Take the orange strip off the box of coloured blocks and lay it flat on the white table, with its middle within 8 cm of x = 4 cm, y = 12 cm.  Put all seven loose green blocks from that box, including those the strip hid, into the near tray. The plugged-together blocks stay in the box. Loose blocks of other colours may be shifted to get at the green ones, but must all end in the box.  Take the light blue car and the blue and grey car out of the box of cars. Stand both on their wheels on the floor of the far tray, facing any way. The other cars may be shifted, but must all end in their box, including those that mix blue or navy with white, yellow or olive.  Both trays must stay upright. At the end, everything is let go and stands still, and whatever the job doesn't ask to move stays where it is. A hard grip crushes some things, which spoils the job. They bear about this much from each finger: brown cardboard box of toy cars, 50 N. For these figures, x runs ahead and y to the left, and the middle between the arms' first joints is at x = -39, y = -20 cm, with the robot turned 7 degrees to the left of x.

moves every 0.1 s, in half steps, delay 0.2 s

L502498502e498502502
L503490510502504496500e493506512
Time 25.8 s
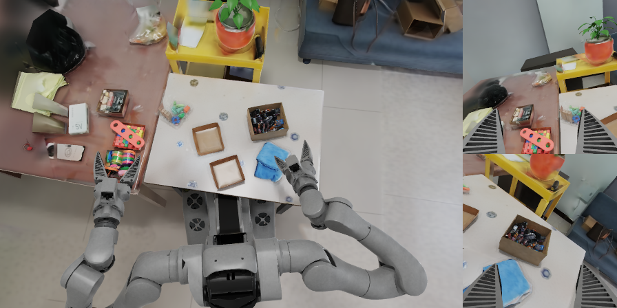C572 R555773343492560580584461537119e620741233 L403732326491536593596527499119e393741183

L510482523505510490500e488514521
L508470533509512489500e481520535
L511462543511516487500e474524546
L512458551511518485500e469522558
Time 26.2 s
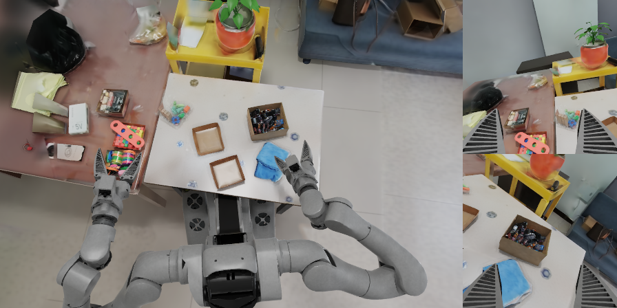C572 R555773343492560580584461537119e620741233 L405730330498534594597522494119e390743188

L512456555509520483500e465520567
L513456561509522483500e462518577
L513460567507524485500e463514585
L515468571505526486500e463508591
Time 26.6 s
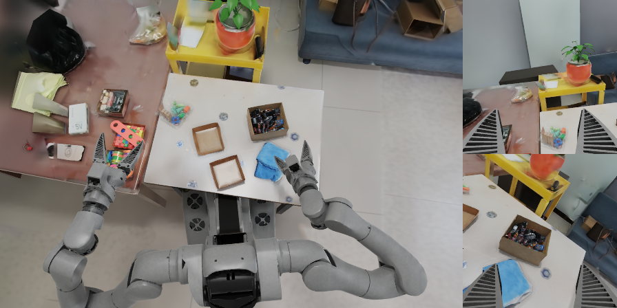C572 R555773343492560580584461537119e620741233 L409723341516528595597510480119e384747201

L512476575501526486500e465500594
L514488575497524488500e466492598
L510498577494522494500e469484596
L508508575490522495500e473474594
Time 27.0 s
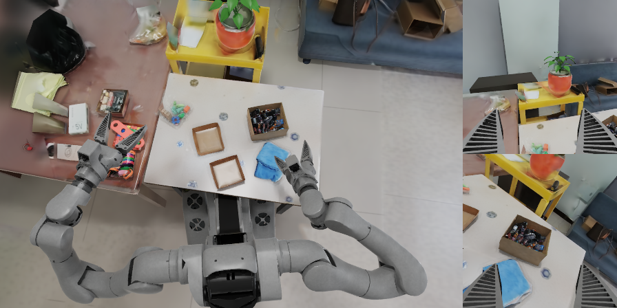C572 R555773343492560580584461537119e620741233 L413722357537527589592500461119e376747219

L503520570486520497500e475466590
L493528564484516501500e479460585
L486534557482512503500e482454577
L476538548480510504500e485448569
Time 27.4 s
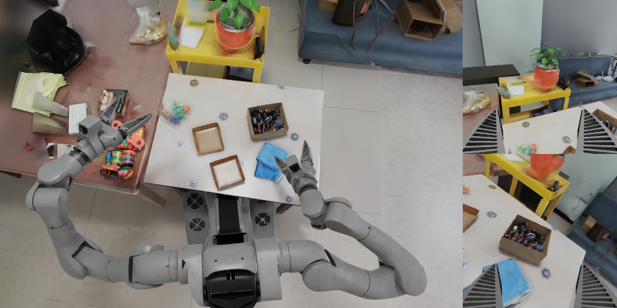C572 R555773343492560580584461537119e620741233 L415730371551536578585493448119e371741237

L465540539477506506500e489446561
L454536531477502506500e492448554
L446532522479498506500e495450544
L445528514479496506500e495454534
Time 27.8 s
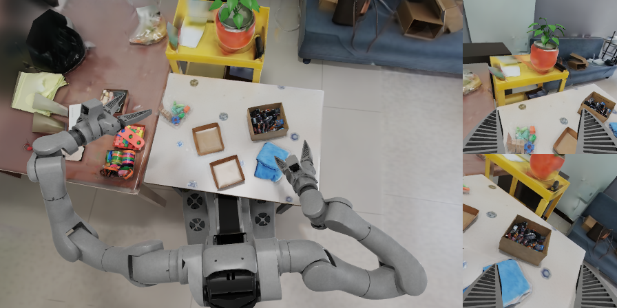C572 R555773343492560580584461537119e620741233 L410742378554551567582486445119e369732250

L445526506482496505500e496458528
L446516502486494505500e498464520
L454514500488494505500e499472514
L466506499492496501500e499478510
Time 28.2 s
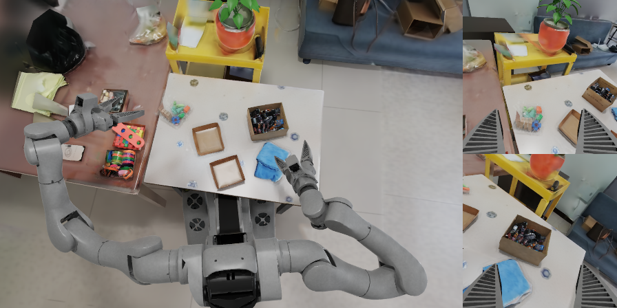C572 R555773343492560580584461537119e620741233 L400750380550562560584481449119e368724256

L476500500496496502500e500486504
L486500501e500494502
L496498500
hold
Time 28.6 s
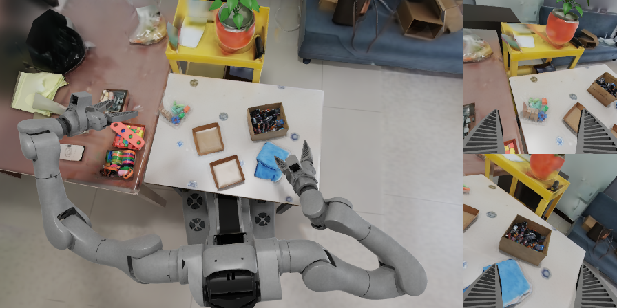C572 R555773343492560580584461537119e620741233 L396751379548566558585480452119e368721258

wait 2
L498500502e500498502
L497504508502502502500e502498506
L497512518502506506500e501498512
L496520528503508510500e503498518
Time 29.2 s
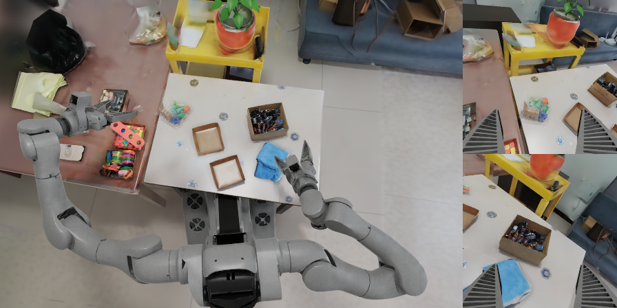C572 R555773343492560580584461537119e620741233 L396752380548566558585481451119e368721258

L499520536507510513500e504498520
L497528542507512515500e506500525
L496534546509516517500e508498531
L502534550508518521500e507496535
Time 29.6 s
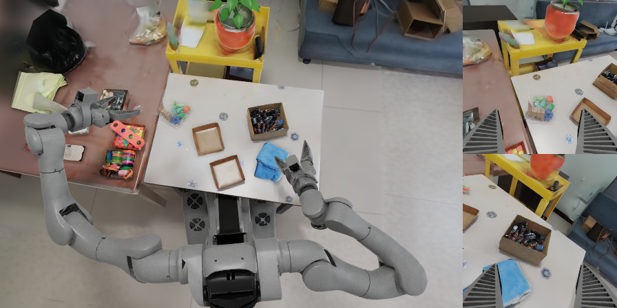C572 R555773343492560580584461537119e620741233 L395758386546569556583490445119e369721263

L502542552508520525500e511494539
L506540553510524525500e511492541
L506544551510528529500e513490541
L506548549510530531500e515488543
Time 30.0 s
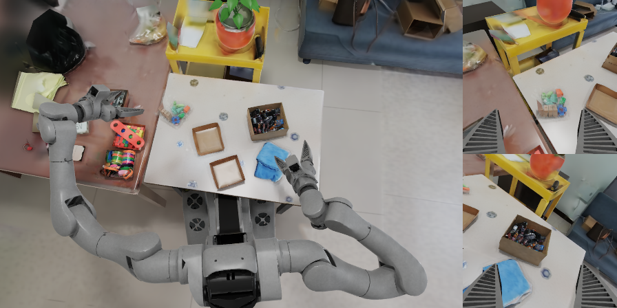C572 R555773343492560580584461537119e620741233 L396769395542574552573506432119e371720270

L511546543510534531500e517484543
L509550537509536533500e517482543
L506550531507538535500e519480544
L502550522505540537500e521480544
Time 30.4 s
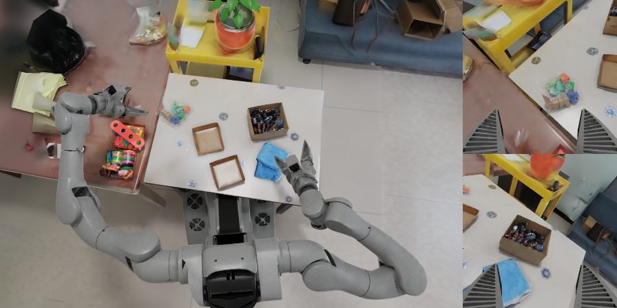C572 R555773343492560580584461537119e620741233 L398783402536581546551524417119e375717279

L501548514503542536500e521478542
L496548506501544536500e523476540
L488544499499544536500e521474536
L481540490497544534500e522472532
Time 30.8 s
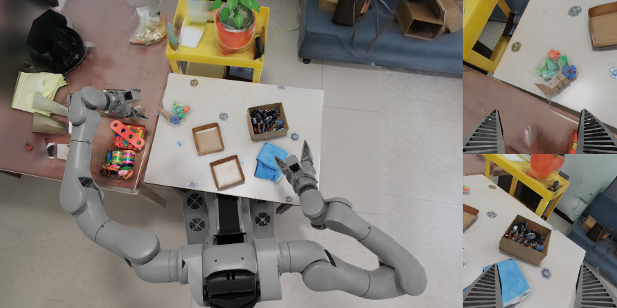C572 R555773343492560580584461537119e620741233 L397797403525590536515533407119e379713287

L471536482496544532500e520472528
L462530475494542532500e518472523
L456526471492538529500e516474521
L450520468492536527500e517474519
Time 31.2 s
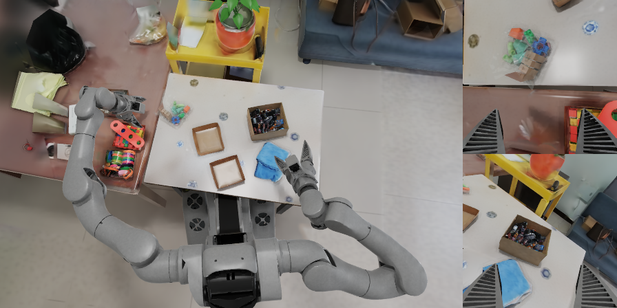C572 R555773343492560580584461537119e620741233 L390808397511596524478526406119e383709294

L446514466490532525500e515474515
L446504466490528523500e515478515
L450500468490526519500e513480511
L454496472491522515500e511484511
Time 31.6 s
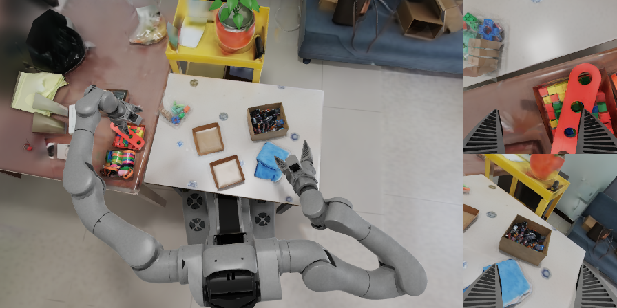C572 R555773343492560580584461537119e620741233 L379813388497599515452511413119e387704297

L462496477491516513500e511488509
L471498480493510510500e508490507
L483498489496506506500e502494502
L494494500e500496500
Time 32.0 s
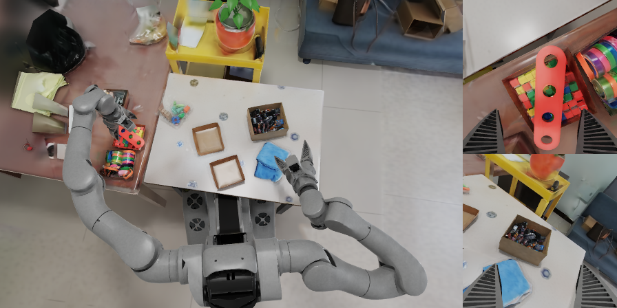C572 R555773343492560580584461537119e620741233 L370814382488599509441500419119e388702299

hold
L498504496
hold
hold
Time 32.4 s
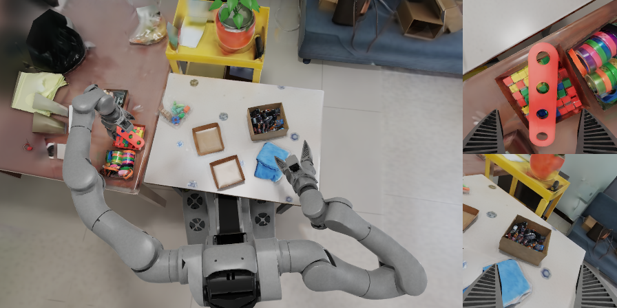C572 R555773343492560580584461537119e620741233 L369813383487599508441499420119e389701300

hold
hold
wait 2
L504506496500500500460
L504512494500500500460
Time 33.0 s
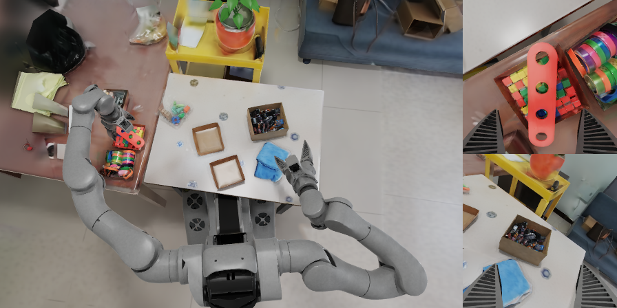C572 R555773343492560580584461537119e620741233 L369813382487599508440499420119e389701299

L503516492500500500470
L499516492500500500493
L499516492e500490500
L498516494e504488502
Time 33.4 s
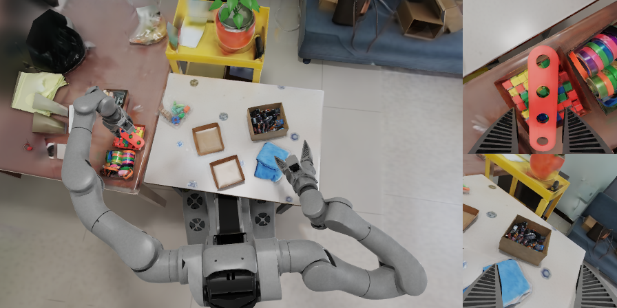C572 R555773343492560580584461537119e620741233 L370815382488599509440500420068e388701299

L505496510
L506498506
L504504500
L502506500
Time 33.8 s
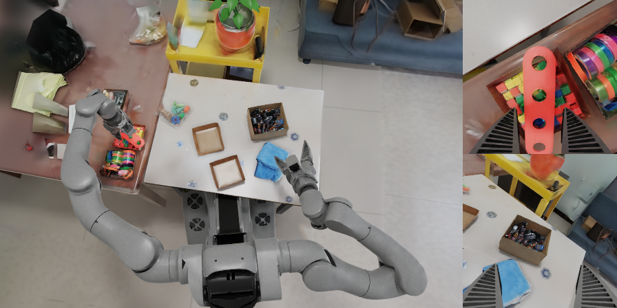C572 R555773343492560580584461537119e620741233 L370817381488599508440499420068e388701299

L500508500
L500510498e508490507
L498510496e510490507
L503492512
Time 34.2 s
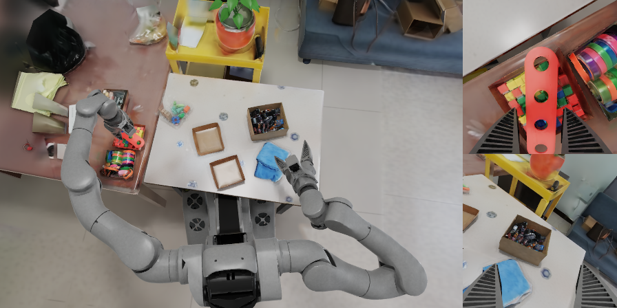C572 R555773343492560580584461537119e620741233 L370821379488599507440498420068e388701299

L503500508
L504506502
L502508500
L502510498
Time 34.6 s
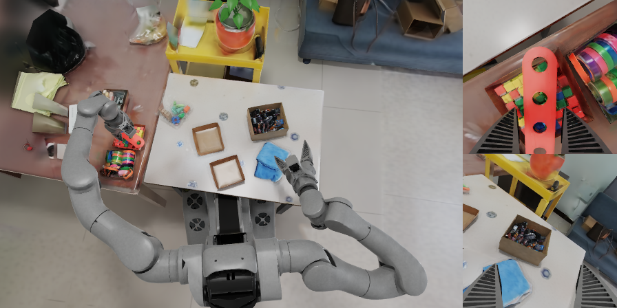C572 R555773343492560580584461537119e620741233 L370820381488599509440500420068e389700300

L500512498
L498510498e510496507
L496508498e508494507
L501492510
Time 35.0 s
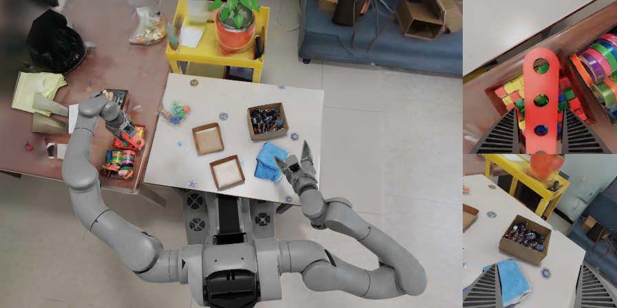C572 R555773343492560580584461537119e620741233 L370823379488599508440499420068e390700300

L502496506
L502498504
hold
hold
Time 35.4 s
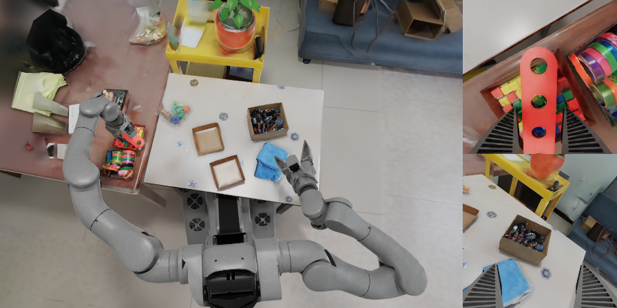C572 R555773343492560580584461537119e620741233 L370822380488599508440499420068e391700301

hold
L500498502500500500495
L500498500500500500495
L502500498500502500492
L502500498500502500492
L498500500500500500492
L498500500500500500492
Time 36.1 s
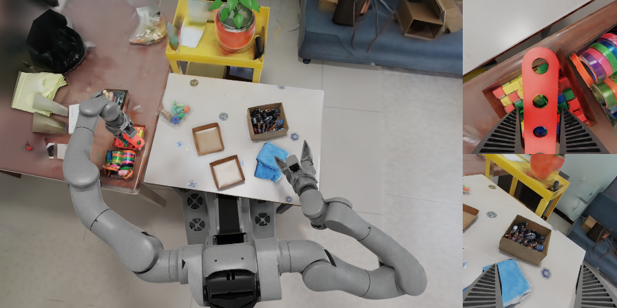C572 R555773343492560580584461537119e620741233 L370822380488599509440500420056e391700301

L500502500500500500492
L500502498500500500492
L500502498500500500492
L500502500500500500495
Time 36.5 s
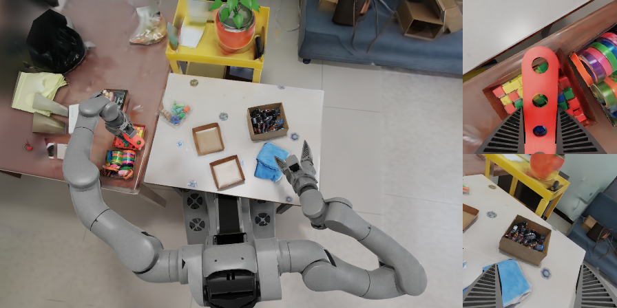C572 R555773343492560580584461537119e620741233 L370822381488599509440500420048e391700301

L500502500500500500495
L500490500500500500506
L498478498
L500470500
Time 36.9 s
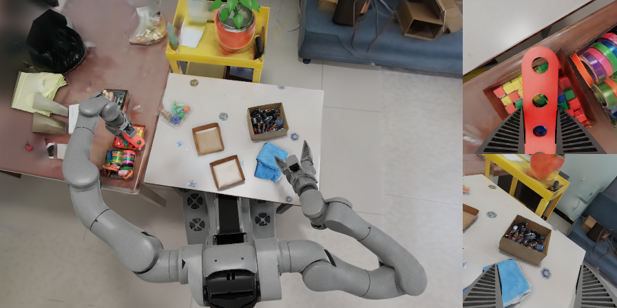C572 R555773343492560580584461537119e620741233 L370821380488599509440500420048e390699301

L502468502
L502468502
L502468502
L504468502e504474498
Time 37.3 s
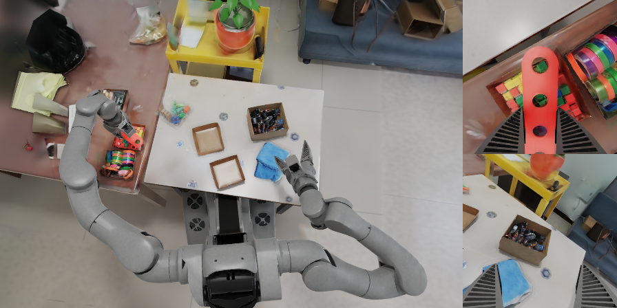C572 R555773343492560580584461537119e620741233 L370816380487599509440499420048e390697300

L504468500e506472500
L507470511
L507484509
L504496502
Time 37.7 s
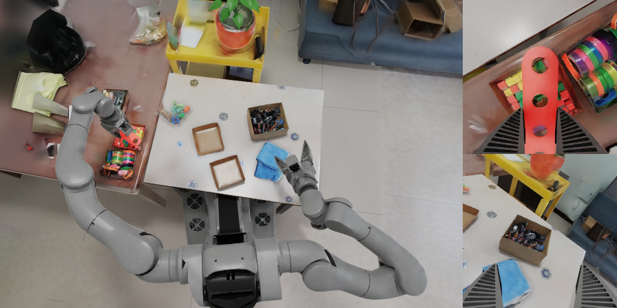C572 R555773343492560580584461537119e620741233 L370811380488599509440499420048e390693299

hold
hold
L508498505e502498502
L521496514504498496500e502498502
L538496527507494492500e502496502
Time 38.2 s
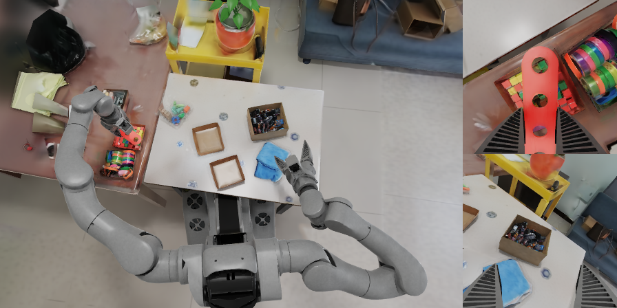C572 R555773343492560580584461537119e620741233 L371811381488599509440500420048e390693299

L559490543511490487500e506496504
L576490550513486483500e508494505
L588486557514484481500e508490505
L598480562514480479500e512490507
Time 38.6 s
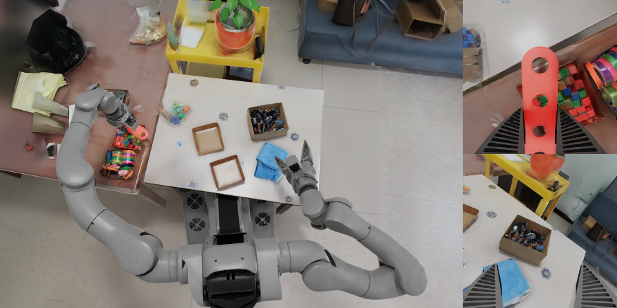C572 R555773343492560580584461537119e620741233 L382810388496599515446511416048e391692300

L606480560514476477500e510488505
L604478556514474477500e510484505
L601478548512472479500e512484505
L597478540508470479500e513484507
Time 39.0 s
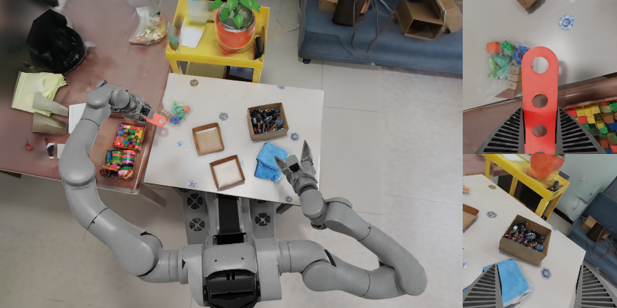C572 R555773343492560580584461537119e620741233 L403806400509596525464527411048e393690301

L590486527504468480500e515484507
L577494512499466482500e515484507
L567502495495464486500e515482507
L554510478491464491500e516482505
